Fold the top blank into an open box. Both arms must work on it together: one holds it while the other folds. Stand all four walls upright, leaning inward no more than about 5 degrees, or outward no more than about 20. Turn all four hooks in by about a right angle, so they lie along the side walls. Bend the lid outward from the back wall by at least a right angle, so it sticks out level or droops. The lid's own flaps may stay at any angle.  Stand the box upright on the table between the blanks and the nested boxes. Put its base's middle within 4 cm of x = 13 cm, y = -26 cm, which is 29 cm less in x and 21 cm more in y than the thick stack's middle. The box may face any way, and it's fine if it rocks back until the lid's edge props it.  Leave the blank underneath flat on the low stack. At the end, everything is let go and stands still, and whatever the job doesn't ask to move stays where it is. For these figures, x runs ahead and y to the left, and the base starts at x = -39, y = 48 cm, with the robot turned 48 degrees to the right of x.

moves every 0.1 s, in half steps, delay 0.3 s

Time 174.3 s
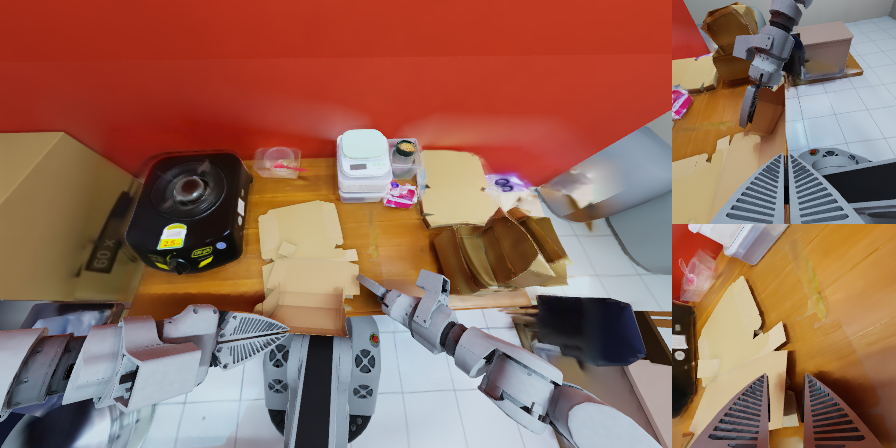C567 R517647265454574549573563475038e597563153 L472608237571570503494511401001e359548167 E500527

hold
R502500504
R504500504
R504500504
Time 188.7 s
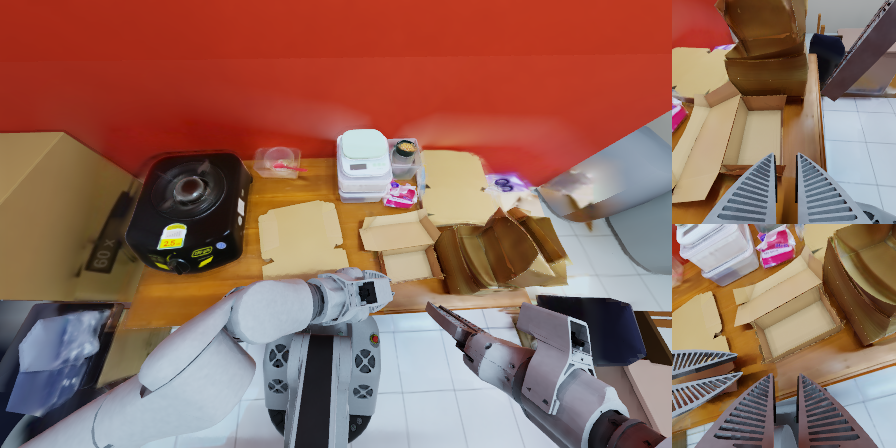C567 R552621246484587547592530476025e604553136 L531630259570571513514505401022e405566197 E500527

hold
hold
hold
hold
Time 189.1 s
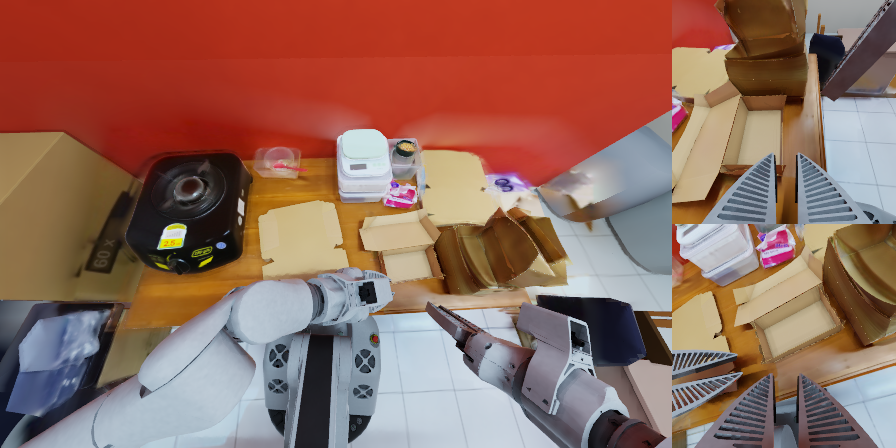C567 R552621246484587547592530476025e604553136 L531630259570571513514505401022e405566197 E500527

hold
hold
hold
hold
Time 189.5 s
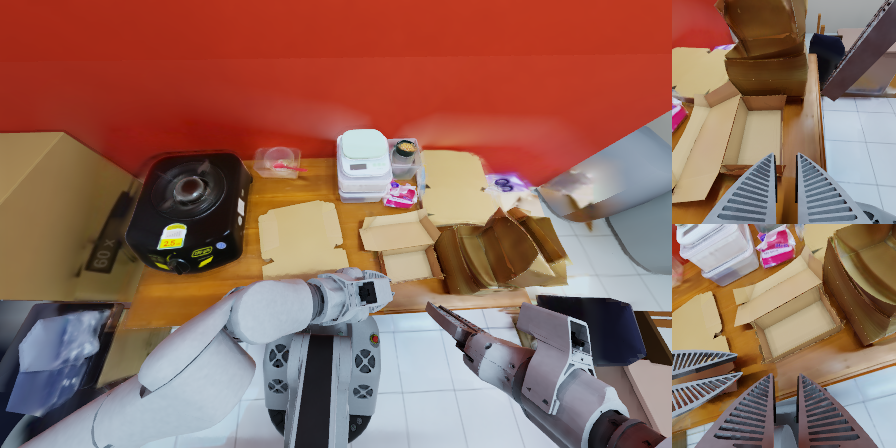C567 R552621246484587547592530476025e604553136 L531630259570571513514505401022e405566197 E500527

done
